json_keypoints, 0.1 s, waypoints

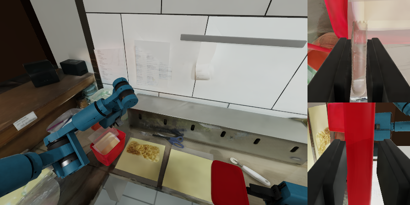R 267 -357 158, 28 96 0, -1 0 100, 19. L 560 222 185, 22 33 -92, -84 54 0, 8. Base. Camera 58 1 689, 81 0 -58, 0 -100 1
{"right": {"points": [233.1, -471.8, 157.4, 266.8, -356.6, 138.4, 266.5, -356.6, 177.2]}, "left": {"points": [533.8, 182.2, 294.7, 548.4, 229.9, 184.7, 572.1, 214.5, 184.7]}, "base": [0.0, 0.0, 0.000]}

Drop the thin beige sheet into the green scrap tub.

{"right": {"points": [232.4, -471.4, 158.1, 266.8, -356.4, 144.6, 266.5, -356.3, 171.2]}, "left": {"points": [533.9, 183.9, 294.8, 551.8, 228.4, 184.4, 568.7, 217.6, 184.6]}}
